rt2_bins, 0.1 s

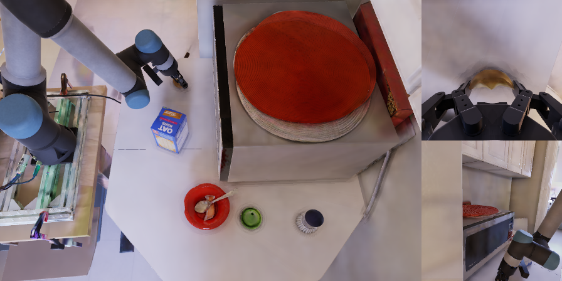R 449 287 20, 28 19 -94, -55 83 0, 72. Camera 515 -454 925, 4 44 -90, 100 -8 1

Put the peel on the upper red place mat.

0 124 128 142 128 128 128 161
